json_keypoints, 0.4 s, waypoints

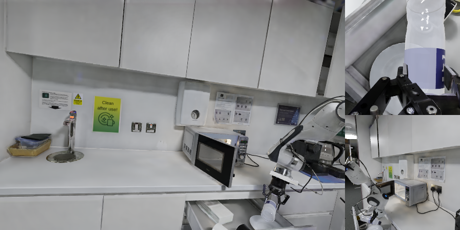R 344 -9 -49, -11 51 -85, 90 42 13, 51. Camera -114 973 488, 86 -51 -10, -50 -86 12
{"arm": {"points": [357.7, -70.8, 53.3, 311.9, -24.1, -53.5, 376.1, 5.8, -44.0]}}

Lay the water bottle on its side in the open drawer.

{"arm": {"points": [359.8, -87.0, -30.0, 329.1, -29.5, -132.1, 357.8, -15.6, -127.8]}}
